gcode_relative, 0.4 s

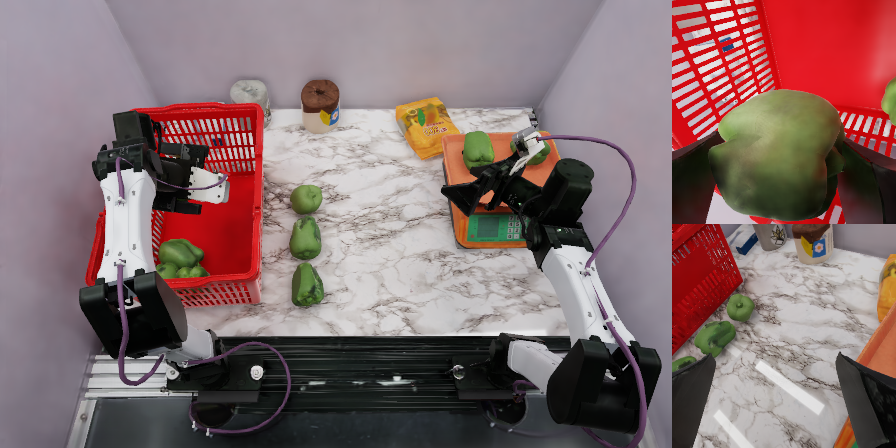R 334 -215 269, 72 68 -13, 63 -73 -27, 101. L 360 369 231, 49 -24 -84, -84 14 -53, 84. Camera -159 45 959, 49 0 -87, 0 -100 0

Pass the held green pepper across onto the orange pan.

T1 G91 G1 X-36.3 Y28.0 Z18.3 A3.9 B-2.1 C9.5 S101.8
T2 G91 G1 X-23.8 Y-75.6 Z63.9 A-6.6 B-5.5 C-10.7 S42.8
